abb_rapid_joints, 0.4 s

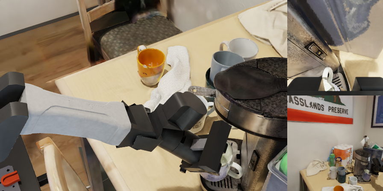R joints -12 124 91 -5 22 39, 556 -155 103, 64 -52 -57, -75 -58 -32, 12. Camera 217 -438 805, 32 59 -74, 88 -48 0
MoveAbsJ [-11.8,123.9,90.9,-4.9,22.2,39.3], vmax, fine, tool0;
g_MoveTo 12.3;

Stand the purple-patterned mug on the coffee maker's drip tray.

MoveAbsJ [-11.7,124.0,90.9,-4.9,21.8,39.0], vmax, fine, tool0;
g_MoveTo 0.0;
